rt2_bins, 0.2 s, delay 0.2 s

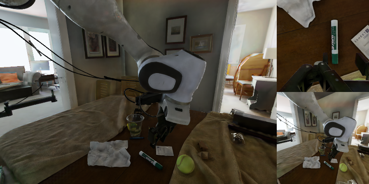R 555 -167 114, -1 31 -95, 100 1 -1, 52. Camera 203 -454 440, 64 72 -27, 75 -66 0

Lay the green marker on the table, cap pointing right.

0 128 128 128 128 128 128 105
